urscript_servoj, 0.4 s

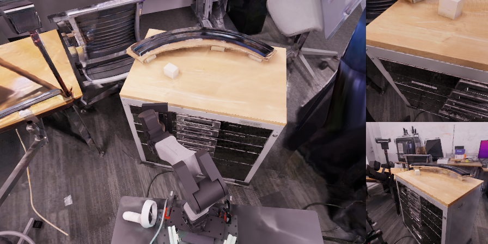R joints 44 84 43 4 24 16, 312 223 -31, 81 22 -55, 27 -96 1, 60. Camera -200 5 854, 53 12 -84, 22 -97 0
servoj([0.7684, 1.4673, 0.7493, 0.0756, 0.4106, 0.2792])
rq_move(47)

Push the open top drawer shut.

halt
